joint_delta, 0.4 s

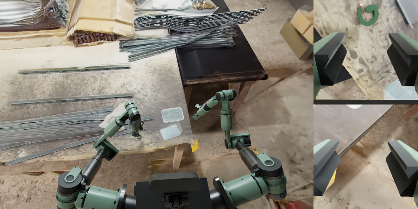R joints 142 -84 -78 -86 21 123 -31, 544 -253 132, 20 22 -95, 73 -68 0, 48. L joints 32 94 -59 -85 -45 121 -131, 454 163 105, -4 -7 -100, 90 -44 0, 42. Camera -117 48 1321, 55 -1 -84, -6 -100 -2

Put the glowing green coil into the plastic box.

R500500500500500500500501 L563499526542551413504502
